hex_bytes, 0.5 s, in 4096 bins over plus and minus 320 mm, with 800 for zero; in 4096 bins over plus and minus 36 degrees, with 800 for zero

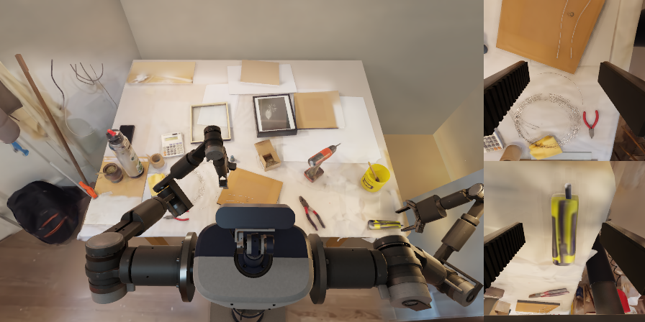R 677 1241 440, -40 92 0, 1 0 -100, 75. L -78 1100 576, 8 100 0, -2 0 -100, 68. Camera 1293, -1 85 52, 100 1 0

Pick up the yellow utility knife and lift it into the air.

8138018AA82081F81340780080080080080080010F
